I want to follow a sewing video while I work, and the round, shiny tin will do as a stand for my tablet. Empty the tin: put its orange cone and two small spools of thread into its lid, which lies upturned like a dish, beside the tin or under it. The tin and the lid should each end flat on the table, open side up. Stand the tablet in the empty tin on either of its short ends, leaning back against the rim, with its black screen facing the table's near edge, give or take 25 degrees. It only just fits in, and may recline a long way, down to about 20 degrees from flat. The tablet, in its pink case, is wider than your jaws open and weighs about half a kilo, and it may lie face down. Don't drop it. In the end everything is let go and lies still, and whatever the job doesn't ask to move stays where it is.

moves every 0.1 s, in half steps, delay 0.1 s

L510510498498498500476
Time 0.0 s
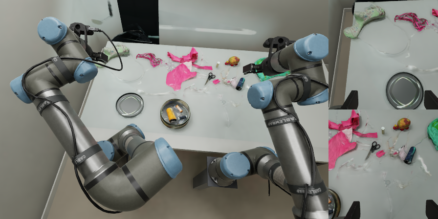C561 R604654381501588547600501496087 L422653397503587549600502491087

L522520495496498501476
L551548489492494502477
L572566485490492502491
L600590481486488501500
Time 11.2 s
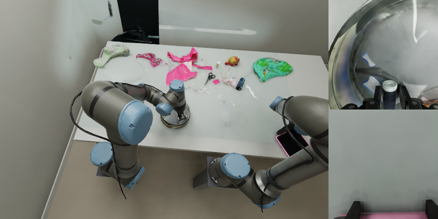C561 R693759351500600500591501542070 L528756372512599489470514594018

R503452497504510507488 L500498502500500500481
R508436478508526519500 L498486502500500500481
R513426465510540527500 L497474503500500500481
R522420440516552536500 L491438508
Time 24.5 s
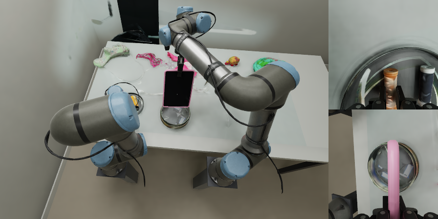C561 R522690406496587451508549587013 L437756388493597523473476593016

hold
R500508500 L500498500500500500514
R500514498 L500498500500500500513
R501534494496500499490 L501484496500500500513
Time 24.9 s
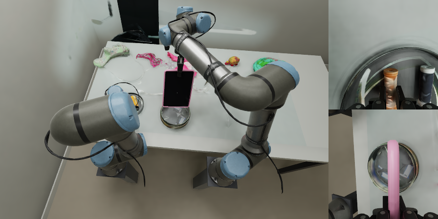C561 R522691406495587451507549587013 L437756388493597523473476593021

R499548488494500499490 L503472493500500500507
R499562488490500500490 L500434490
R499566488488500501490 L499408486
R500566492484500501490 L478372492
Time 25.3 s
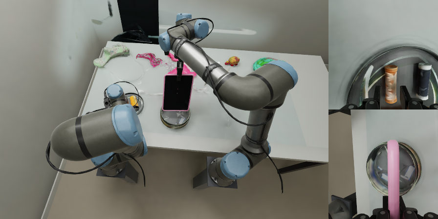C561 R522700404496585447507553584013 L437746386493597523473476593029

R503568495484500501490 L463362500
R503564503478500503490 L445368512
R504564509474500501490 L444388516
R504554518472500502490 L456424515
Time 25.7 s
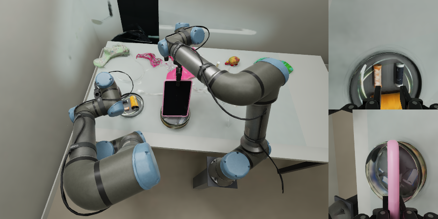C561 R522712404495577436506564577013 L429724387493597523473476593029

R505550522472500502490 L470448511
R505542522474500501490 L489478504
R504540520474502501490 L492488502
R503530514482502502490
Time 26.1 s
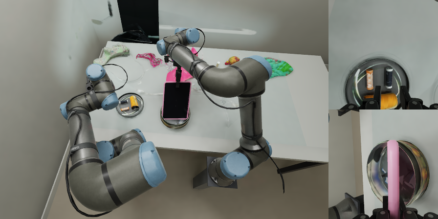C561 R522720407494565425506576565013 L425718388493597523473476593029

R502522512486502503490
R504512507494500501490
R503506505
R504502501
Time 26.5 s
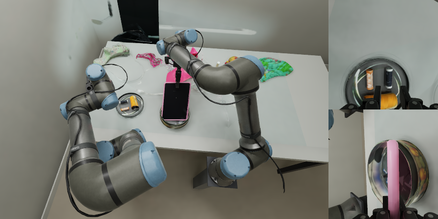C561 R522723409493561421505579561013 L425718388493597523473476593029

hold
hold
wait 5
R500498500500500500540
R500498500500500500540
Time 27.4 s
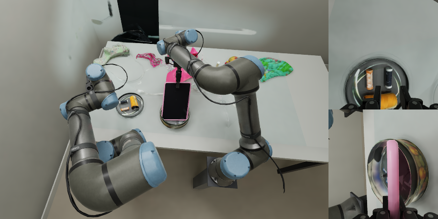C561 R523723409493561421505579561013 L425717388493597523473476593029

R500498502500500500540
R498498502500500500535
R499488515500500500523
R501482524500500500510
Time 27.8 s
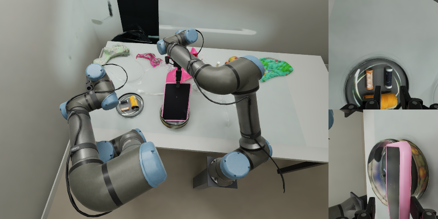C561 R522722409493561421505579561059 L425717388493597523473476593029

R507460554
R511446571
R538442563
R561454536
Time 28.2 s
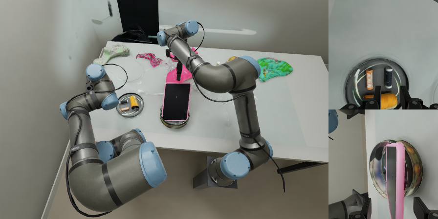C561 R524713420493561421505579561060 L425717388493597523473476593029

R567470508
R549476502
R526488499
R512494499
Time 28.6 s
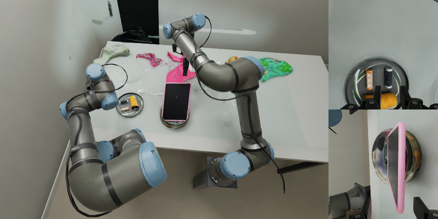C561 R535709421493561421505579561060 L425717388493597523473476593029

hold
hold
hold
hold
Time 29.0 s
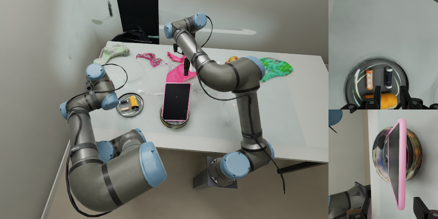C561 R535709421493561421505579561060 L425717388493597523473476593029

hold
hold
hold
hold
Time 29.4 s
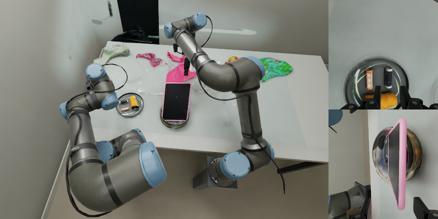C561 R535709421493561421505579561060 L425717388493597523473476593029

hold
hold
hold
hold
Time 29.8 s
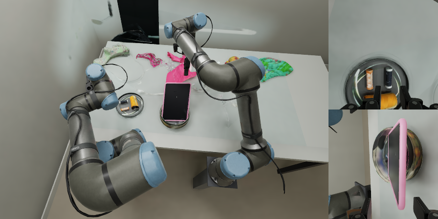C561 R535709421493561421505579561060 L425717388493597523473476593029

done
